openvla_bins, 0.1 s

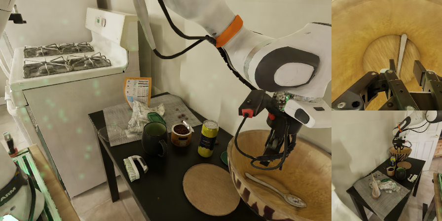R 291 137 504, -5 85 53, 60 -40 70, 34. Camera 512, 4 -85 -53

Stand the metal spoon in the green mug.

129 130 129 128 129 129 97
